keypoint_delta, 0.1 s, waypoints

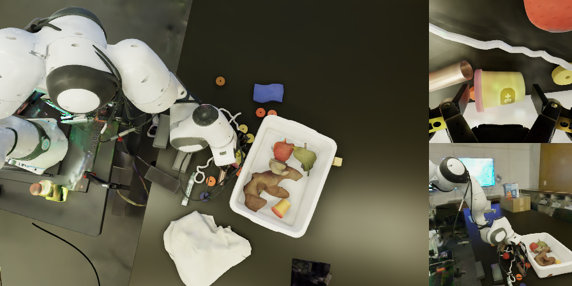R 86 1114 120, 33 91 -24, 60 -1 80, 83. Camera 1139, 0 99 16, 100 0 0

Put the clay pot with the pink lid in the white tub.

R498498500500501504495502496
